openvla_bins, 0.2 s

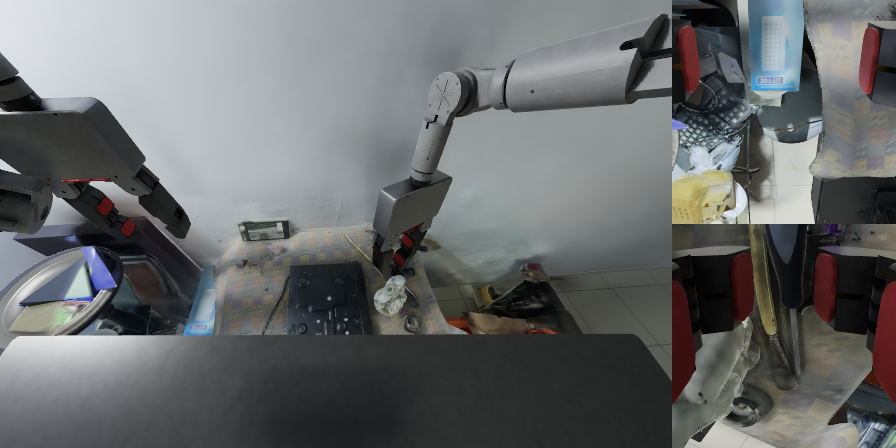R 163 124 666, -3 74 67, 85 -34 41, 49. L -428 14 538, 1 62 78, 100 -1 0, 106. Base. Head 0 52. Camera 637, 1 -61 -79

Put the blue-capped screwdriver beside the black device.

128 130 131 127 129 129 102 128 128 128 128 128 128 255 128 128 128 128 128
